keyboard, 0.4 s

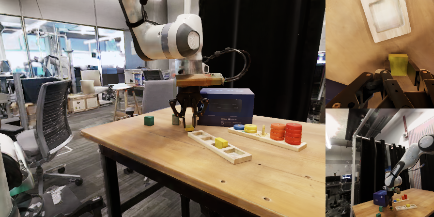R 84 200 672, 1 100 1, -100 1 -9, 27. Camera 224, -1 21 98, 100 3 0

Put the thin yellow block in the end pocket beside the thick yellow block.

> d30 r27 s74 q7 x27
